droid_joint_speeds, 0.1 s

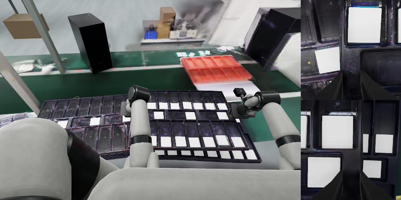R joints -3 33 6 -98 23 67 -12, 536 -370 61, 44 2 -90, 2 -100 -1, 23. L joints 13 -22 -7 -110 -58 81 -33, 528 133 60, 39 1 -92, 1 -100 -1, 24. Torso joints 720. Base. Camera 62 56 656, 69 -1 -73, 1 -100 2

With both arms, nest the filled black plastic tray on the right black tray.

[0.00, 0.00, 0.00, 0.00, 0.00, 0.00, 0.00, 1.00, 0.00, 0.00, 0.00, 0.00, 0.00, 0.00, 0.00, 1.00, 0.000, -0.001, -0.051, -0.02]
